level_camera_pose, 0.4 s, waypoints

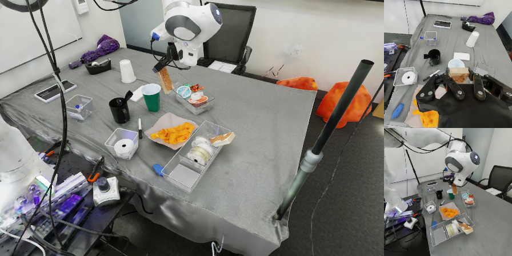R -140 446 855, -63 69 35, 44 -5 90, 52. Camera 717, 0 68 73, 100 0 0
R465611464437569535544495590052

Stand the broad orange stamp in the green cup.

R456608472424553539547502588012
